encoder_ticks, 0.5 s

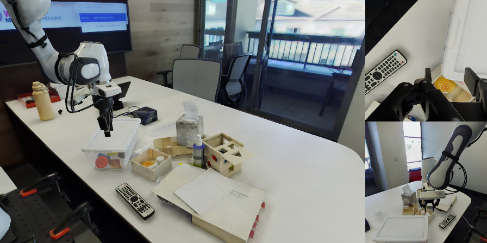R joints 32 16 -13 -140 6 156 58, 466 147 221, 1 -1 -100, 71 70 0, 49. Camera 41 -599 649, 69 58 -43, 64 -77 -1
2414,2235,1895,455,2116,3827,2708,49

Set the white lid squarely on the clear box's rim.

2363,2115,1857,372,2071,3788,2597,48
